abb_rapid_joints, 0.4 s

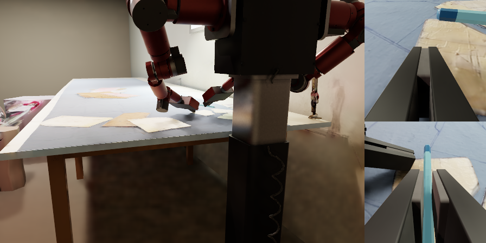R joints 129 -120 66 52 156 48 22, 533 -32 57, 76 28 -59, 35 -94 0, 6. L joints -125 -112 96 -20 108 -26 -77, 588 26 20, 49 -74 -47, -84 -55 0, 0. Camera -811 572 273, 92 -32 -21, -32 -95 0
T_ROB_R: MoveAbsJ [128.8,-120.1,65.9,51.7,156.3,47.5,22.1], vmax, fine, tool0;
T_ROB_R: g_MoveTo 6.4;
T_ROB_L: MoveAbsJ [-125.0,-112.2,96.4,-19.9,108.1,-25.8,-76.9], vmax, fine, tool0;
T_ROB_L: g_MoveTo 0.0;

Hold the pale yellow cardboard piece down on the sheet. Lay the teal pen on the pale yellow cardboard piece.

T_ROB_R: MoveAbsJ [128.7,-120.0,65.9,49.8,155.5,45.8,23.4], vmax, fine, tool0;
T_ROB_R: g_MoveTo 0.0;
T_ROB_L: MoveAbsJ [-125.2,-112.3,96.2,-19.5,107.7,-25.8,-76.3], vmax, fine, tool0;
